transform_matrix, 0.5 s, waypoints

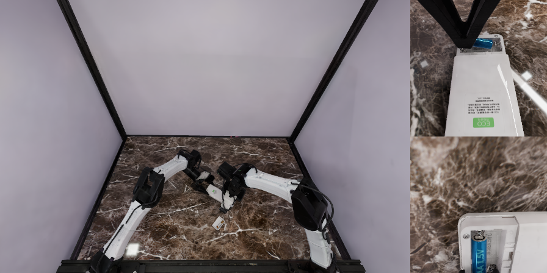R 306 -93 30, 10 5 -99, 52 85 9, 18. L 352 10 16, -46 -73 -51, -84 54 -1, 54. Camera -88 60 874, 69 -2 -72, -1 -100 3
right matrix: -0.851 0.516 0.096 0.306 0.522 0.851 0.049 -0.093 -0.056 0.092 -0.994 0.030; gripper: 0.018
left matrix: -0.279 -0.842 -0.461 0.352 -0.424 0.539 -0.728 0.010 0.862 -0.008 -0.507 0.016; gripper: 0.054

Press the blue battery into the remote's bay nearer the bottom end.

right matrix: -0.858 0.514 0.026 0.309 0.512 0.849 0.130 -0.092 0.045 0.124 -0.991 0.053; gripper: 0.014
left matrix: -0.279 -0.842 -0.461 0.352 -0.423 0.539 -0.728 0.010 0.862 -0.008 -0.507 0.016; gripper: 0.044
